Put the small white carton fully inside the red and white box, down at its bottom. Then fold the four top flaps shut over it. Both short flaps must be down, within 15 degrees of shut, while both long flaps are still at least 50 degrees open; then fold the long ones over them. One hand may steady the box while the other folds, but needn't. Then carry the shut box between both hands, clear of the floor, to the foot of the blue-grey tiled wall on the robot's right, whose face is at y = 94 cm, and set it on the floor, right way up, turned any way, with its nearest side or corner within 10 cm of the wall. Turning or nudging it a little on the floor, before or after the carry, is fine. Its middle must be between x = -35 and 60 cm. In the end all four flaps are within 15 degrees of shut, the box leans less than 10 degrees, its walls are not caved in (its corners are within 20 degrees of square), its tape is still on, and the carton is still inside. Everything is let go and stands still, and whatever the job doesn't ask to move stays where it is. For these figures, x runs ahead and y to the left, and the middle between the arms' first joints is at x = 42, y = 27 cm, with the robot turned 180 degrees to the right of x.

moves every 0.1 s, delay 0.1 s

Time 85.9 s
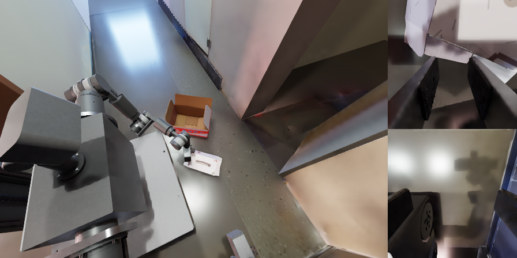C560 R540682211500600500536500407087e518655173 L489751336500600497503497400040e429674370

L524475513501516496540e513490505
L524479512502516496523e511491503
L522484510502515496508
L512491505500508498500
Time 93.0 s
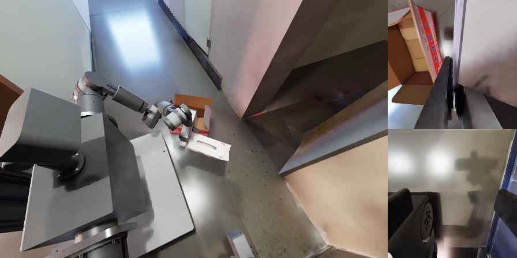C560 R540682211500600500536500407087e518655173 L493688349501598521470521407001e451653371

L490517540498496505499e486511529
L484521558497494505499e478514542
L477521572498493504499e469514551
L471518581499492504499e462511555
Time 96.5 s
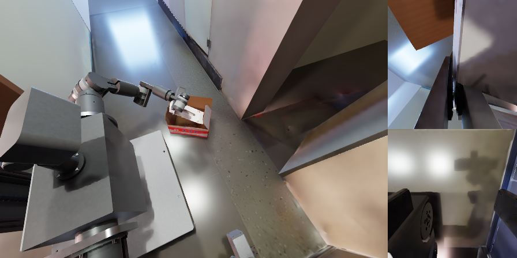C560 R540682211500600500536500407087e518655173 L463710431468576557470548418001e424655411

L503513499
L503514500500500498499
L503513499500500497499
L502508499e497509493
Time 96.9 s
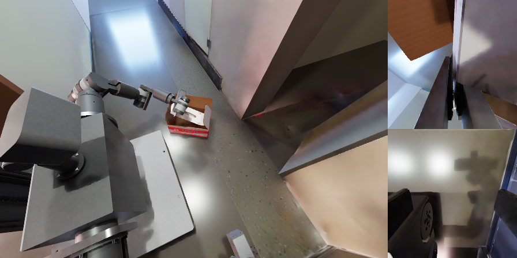C560 R540682211500600500536500407087e518655173 L465715431470576557470550418001e424658408

L502509500501500499499e497510491
L503513499501500498499
L503513499500500498499
L503513500500500497499
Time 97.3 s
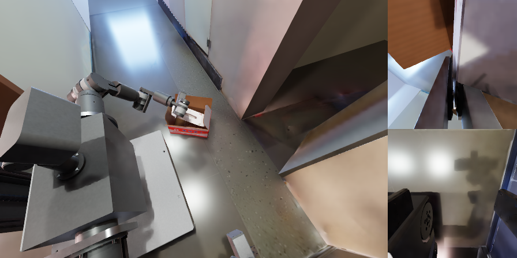C560 R540682211500600500536500407087e518655173 L466720431472577558472551419001e423661406

L502508500
L500508500500500498499
L501512500499500496499e491509495
L500514500499500496499e490510495
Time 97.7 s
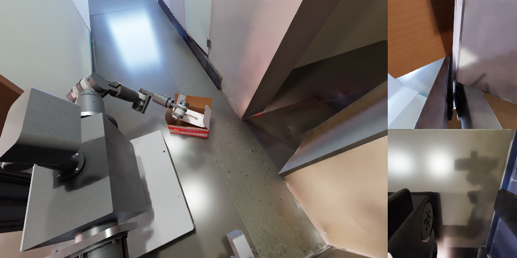C560 R540682211500600500536500407087e518655173 L466725431475578558474552419001e421663405

L500514500499500496499
L500514500499500496499
L500513500500500496499
L500513500500500496499
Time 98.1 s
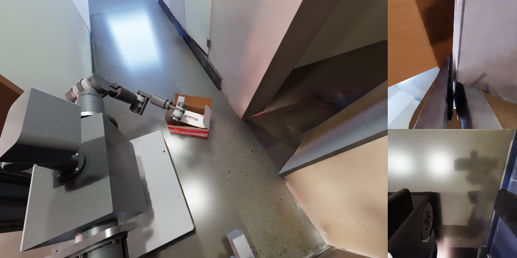C560 R540682211500600500536500407087e518655173 L467732430481580557477552418001e416666404

L500513500499500496499
L500513500499500496499
L500514500500500496499
L501514500500500496499
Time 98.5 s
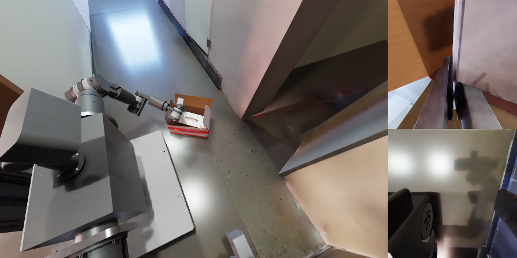C560 R540682211500600500536500407087e518655173 L467737430486582556480553418001e413668404

L501513500499500496499
L500513500499500496499
L500513500499500496499
L500513500499500495499
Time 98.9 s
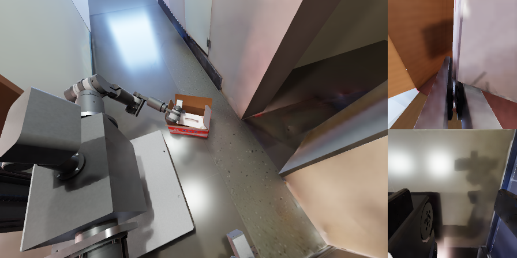C560 R540682211500600500536500407087e518655173 L468742430491583555483553417001e409669404

L500514501500499495499
L500510500
L500509500499500497499
L500512500499500495499
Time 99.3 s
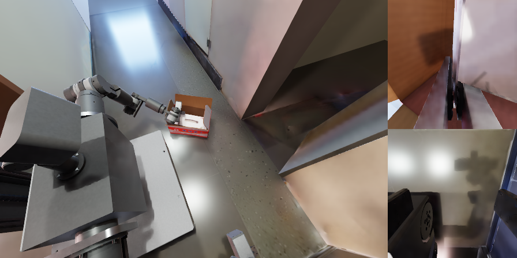C560 R540682211500600500536500407087e518655173 L468748430495584554487554417001e406671404

L500514500499500495499
L500514500499500496499
L500509500500500497499
L501509500500500497499
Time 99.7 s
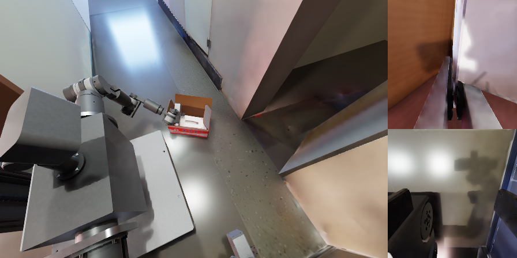C560 R540682211500600500536500407087e518655173 L468753430502585553491553416001e402672403

L501513500499500496499
L501512500499500495499
L500506500500500497521
L499501501500500500521
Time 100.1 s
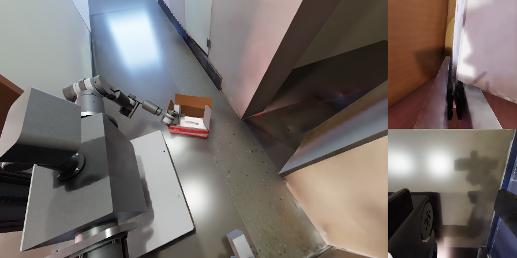C560 R540682211500600500536500407087e518655173 L468758430506585553493553415015e400673403

L499500501500500500506
L499500500
L498498499
L498497498
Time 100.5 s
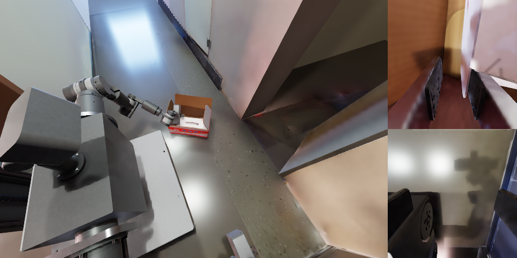C560 R540682211500600500536500407087e518655173 L468758430506585553493553415021e399673403

L497479487500500500509
L496460476500500500509
L499458481496498501521
L503461488492496501519
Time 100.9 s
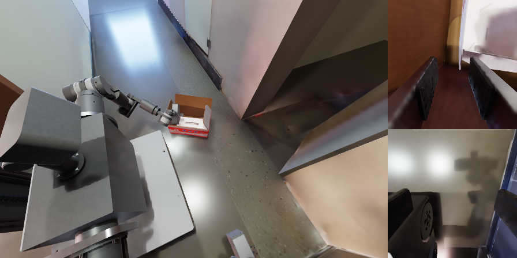C560 R540682211500600500536500407087e518655173 L467746423506586551494552415037e398672404

L505461490491495501500
L505461490490495501500
L503466495491492499511
L501473497492488498511
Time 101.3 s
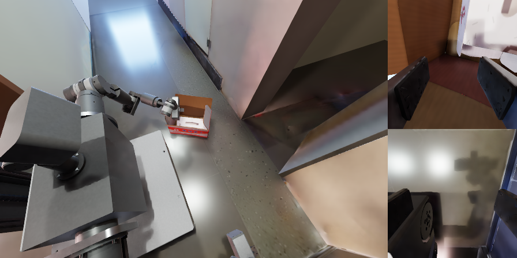C560 R540682211500600500536500407087e518655173 L468730419501592540501540408053e403669406

L500475498492486498500
L500475498492487498500
L500475498492487499500
L499475498492487499500
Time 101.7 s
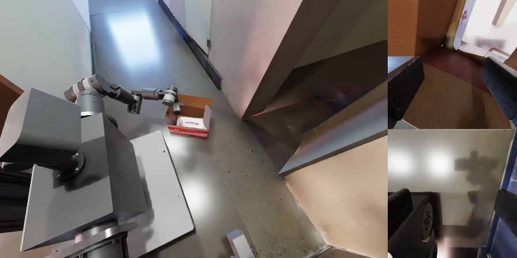C560 R540682211500600500536500407087e518655173 L468719418496596528520528406060e408668406

L500475498492487498500
L500475498493487498500
L500475498493487498500e515496495
L500475498492487498500e515495496
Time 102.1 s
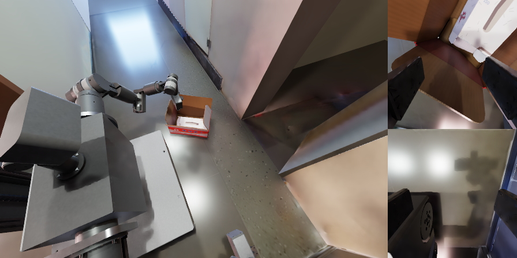C560 R540682211500600500536500407087e518655173 L468708418494599515540516410060e413666406

L501486499495492499500
L500497500
hold
hold
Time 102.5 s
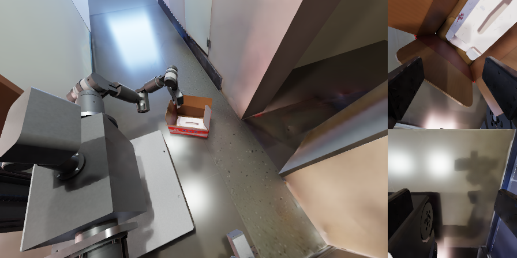C560 R540682211500600500536500407087e518655173 L468702417495599509549510413060e417664405

hold
L498500500500497500500e499500500
L493501501498489501500e498501499
L486503502496480501500e496503498
L481504502495473502500e493504498
L478505501494468503500e493505497
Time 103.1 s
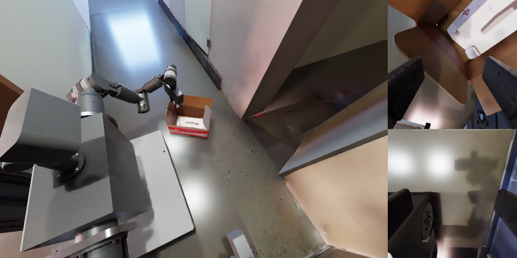C560 R540682211500600500536500407087e518655173 L464703418492600503568508427060e416665404

L477505499494467504500e493505496
L477504498495468505500e493505497
L480503498495472504500e494504497
L485503498496478504500e495503497
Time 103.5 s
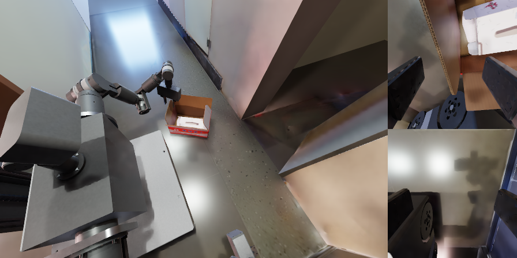C560 R540682211500600500536500407087e518655173 L454705417488599490594508467060e413667403

L491502498498487503500e497502499
L497500499499496501500e499501499
hold
hold
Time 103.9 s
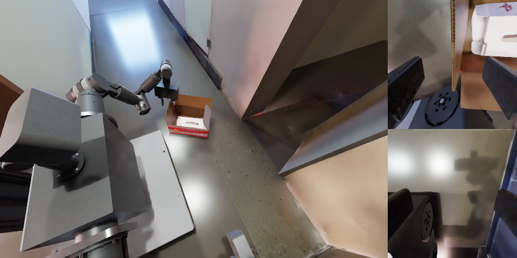C560 R540682211500600500536500407087e518655173 L450706417487598484598510483060e412668402

hold
hold
L500506500500500500490
L501512500500500500490
L501514500
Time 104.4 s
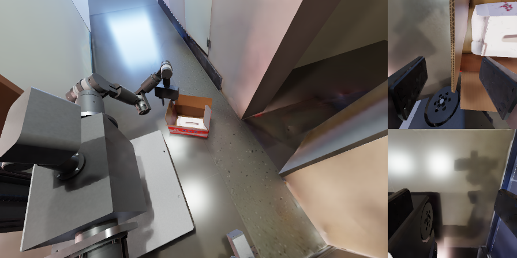C560 R540682211500600500536500407087e518655173 L450707417487598484598510483052e411668402

L500514500
L500514500e489501504
L501514500e489500505
L500513500
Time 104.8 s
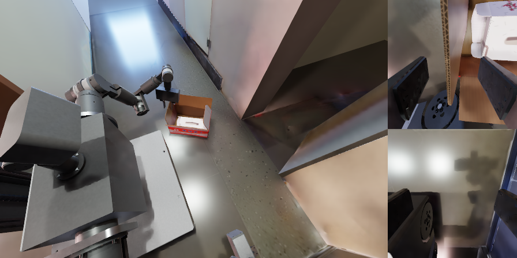C560 R540682211500600500536500407087e518655173 L451713416487598484598510483050e408669402

L500508500
L500509500500500500479
L501512500500500500479
L504508499500500500476
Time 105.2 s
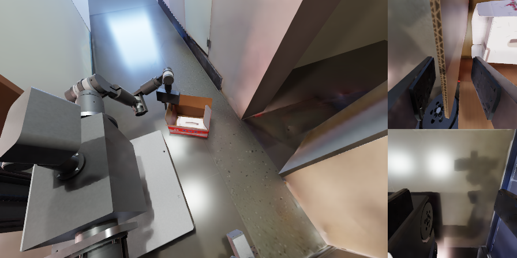C560 R540682211500600500536500407087e518655173 L451719416487598484598510484031e407670402

L507502499500500500481
L508500499500500500482
L508500499500500500486
L504500500
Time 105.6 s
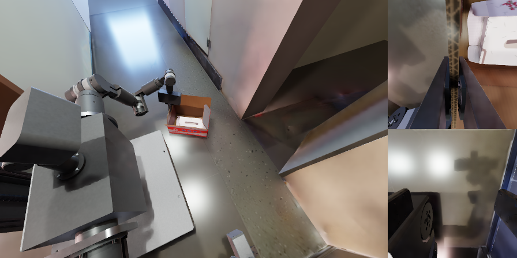C560 R540682211500600500536500407087e518655173 L454720416486598484598511483004e408670402

L502499500
L504500502500508499500
L507500504500515499497
L509500504500517500497
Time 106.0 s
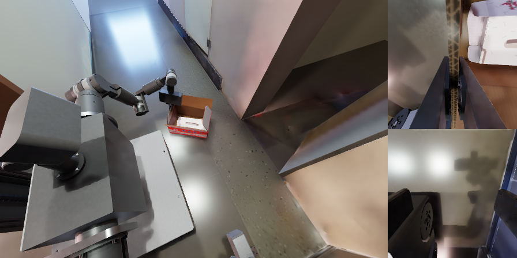C560 R540682211500600500536500407087e518655173 L455720416486598485596510476004e409669403

L510500504500516500497
L512499504500516500497
L514500504500517500497
L514500503500516500497
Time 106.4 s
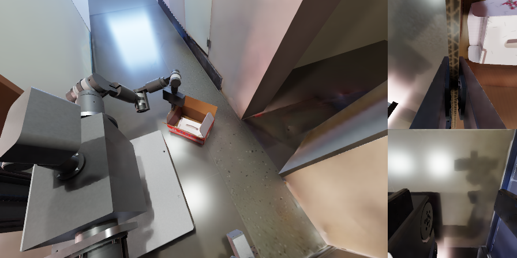C560 R540682211500600500536500407087e518655173 L460720418482598489587510452004e413665406

L514499501500515500497
L510499501500510499497
L510500500500509499497
L512500500500512500497
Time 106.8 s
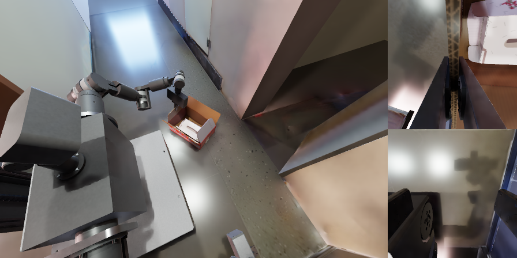C560 R540682211500600500536500407087e518655173 L465720419481598493576510436004e417661408

L511499500500511500497
L512500499500510500497
L513500499500511500497
L513499498500511500497
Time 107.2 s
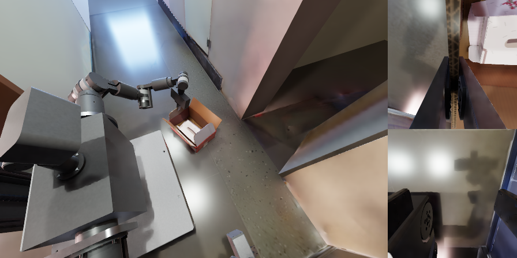C560 R540682211500600500536500407087e518655173 L470720419480598496565510424004e421659408

L514500497500511500497
L514500497500510500497
L514499497500510500497
L509499498500507499497
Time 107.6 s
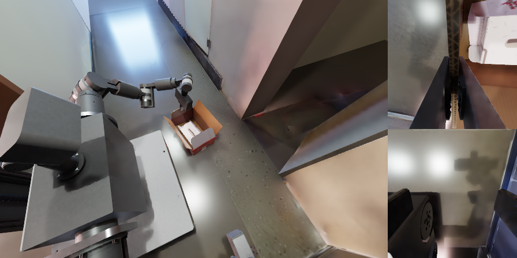C560 R540682211500600500536500407087e518655173 L476720418479598499552511415004e426656408

L509500498500507499497
L512500497500509500497
L513499496500510500497
L511500496500507500497
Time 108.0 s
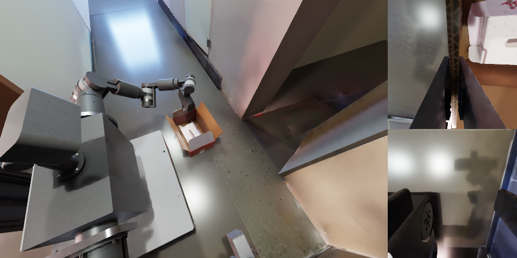C560 R540682211500600500536500407087e518655173 L480720417480598502541510409004e429654407

L508501493500503498527
L507501489500501495527
L506501488500500494509
L503501493500500496500
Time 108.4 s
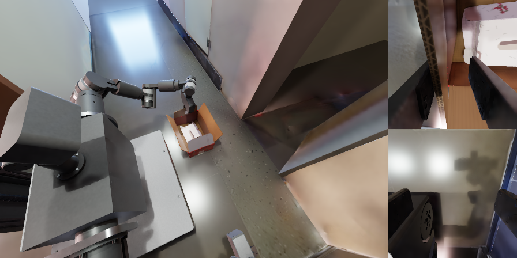C560 R540682211500600500536500407087e518655173 L485720413485599503536508407030e430655406

L502502492500500498530
L504503489500500497530
L505503488500500496507
L505503488500500496500
